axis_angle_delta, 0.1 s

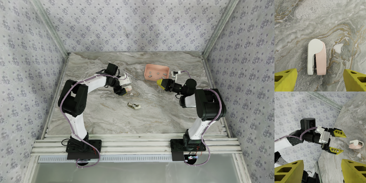R 334 -141 185, 36 93 2, 41 -14 -90, 50. L 377 81 61, 22 -49 -84, -95 -29 -8, 61. Camera -172 -6 948, 50 0 -86, -1 -100 0

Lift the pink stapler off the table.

right position: 0.0 0.0 0.0; rotation: -0.19 -0.98 -0.09 0.1; gripper: 5.0
left position: 0.2 0.3 -0.3; rotation: 0.78 -0.56 0.29 0.2; gripper: 6.2
